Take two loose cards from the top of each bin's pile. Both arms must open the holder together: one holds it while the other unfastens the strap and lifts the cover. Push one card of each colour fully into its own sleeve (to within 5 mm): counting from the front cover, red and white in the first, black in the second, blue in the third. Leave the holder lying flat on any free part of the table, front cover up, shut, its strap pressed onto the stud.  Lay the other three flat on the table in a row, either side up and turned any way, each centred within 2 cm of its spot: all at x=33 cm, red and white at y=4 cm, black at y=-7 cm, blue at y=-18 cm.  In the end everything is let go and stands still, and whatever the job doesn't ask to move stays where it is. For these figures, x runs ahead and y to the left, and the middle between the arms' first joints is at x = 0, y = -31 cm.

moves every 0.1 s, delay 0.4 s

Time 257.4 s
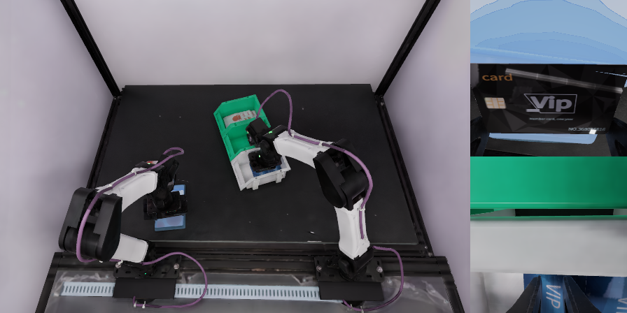C559 R514735380487598515595508529014 L438739336500599490598502519085

R501502499 L501500502
R501502499 L501500502
R501502499 L501500502
L501500502
L501500502
L501500502
L500500502
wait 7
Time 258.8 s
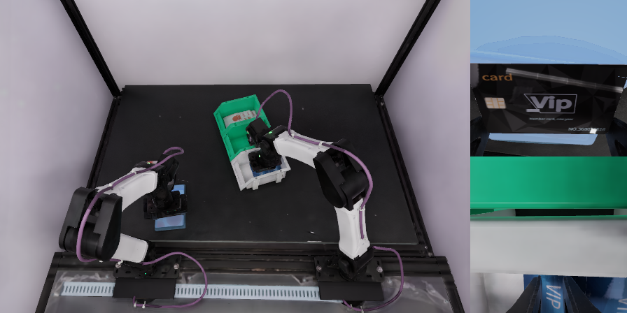C559 R514735380487598516595508529014 L438739337500600491598502519085

R501500500500500500505 L500499501
R501499499500500500505 L501499503499500499500
R501498499500500500510 L501499504
R501498499500500499507 L501500504
R501497500500500499513 L500500503497501499500
R502496500500500499509 L499500503497501499500
R503496500500500498514 L498500504498504499500
R504497500500500498509 L497500503498506498500
R504497500500500498506 L496500503498508498500
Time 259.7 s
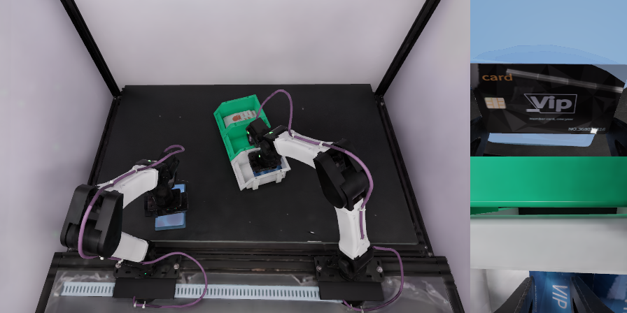C559 R513735380486598515595509530026 L438739339500600491598502518085

R504497501 L496501504498508498500
R504497501 L497501501498506499500
R504497501 L499500498499504499500
R503497502 L500500497
R503497502 L500500497
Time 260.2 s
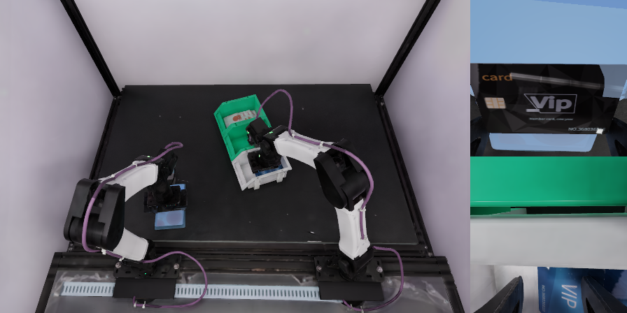C559 R513735380485598515595510530041 L437739342500599490599501513085

R503497502 L500500497
R502497502 L500500497
R501498502 L500500497
R500498503 L500500497
R499499503 L500500497
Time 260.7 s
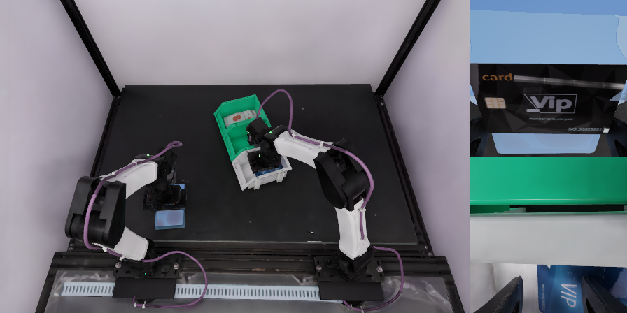C559 R513735380485598515595510530041 L437739343500599489600501508085

R499498502 L500500497
R498499502 L500500497
R498499502 L500500497
R498499502 L500500497
L500500497
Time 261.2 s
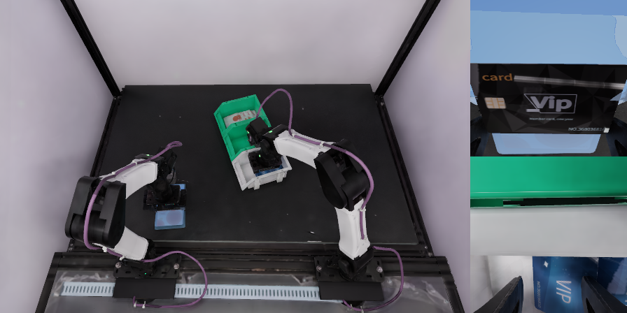C559 R514734379487598515595508530041 L437739343500599489600500508085

L500501497
L500501497
L500501497
L500501497
L500501497
L500501497
L500501498
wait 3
